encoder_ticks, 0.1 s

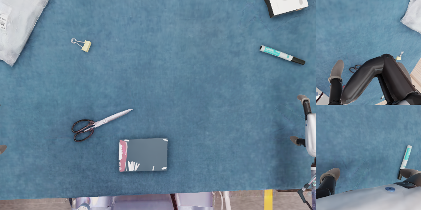R joints 21 -66 10 -91 -63 66 -21, 417 -430 134, 31 21 -93, 95 -1 31, 104, tips -13 69 146, -15 167 138, -22 84 85, -39 81 76, -54 84 60. L joints -19 -67 -9 -101 67 73 29, 400 368 144, 33 -30 -90, 94 -2 35, 105, tips 10 72 144, 16 169 138, 26 84 89, 39 86 72, 55 87 60. Camera 442 -9 946, 2 -5 -100, -1 -100 5
2285,1298,2157,1018,1327,2796,1811,104,-13,69,146,-15,167,138,-22,84,85,-39,81,76,-54,84,60,1835,1283,1950,902,2813,2873,2380,105,10,72,144,16,169,138,26,84,89,39,86,72,55,87,60

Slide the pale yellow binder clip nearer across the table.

2350,1285,2177,1043,1443,2723,1749,104,-13,69,146,-15,167,138,-22,84,85,-39,81,76,-54,84,60,1774,1264,1932,900,2734,2830,2449,104,10,72,144,16,169,138,26,84,89,39,86,72,55,87,60
